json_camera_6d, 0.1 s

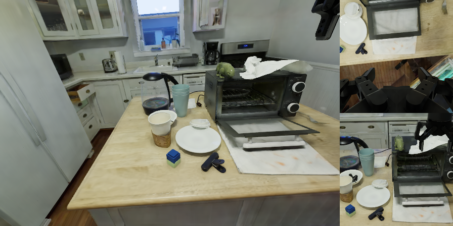R 334 -145 245, 6 89 46, 100 -2 -9, 85. Camera 350, -7 -88 -46
{"arm": {"position": [0.334, -0.145, 0.245], "rotation": [0.074, -0.462, 0.884, 0.995, -0.022, -0.095], "gripper": 0.085}}

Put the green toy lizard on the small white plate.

{"arm": {"position": [0.295, -0.213, 0.338], "rotation": [0.074, -0.458, 0.886, 0.995, -0.023, -0.095], "gripper": 0.085}}
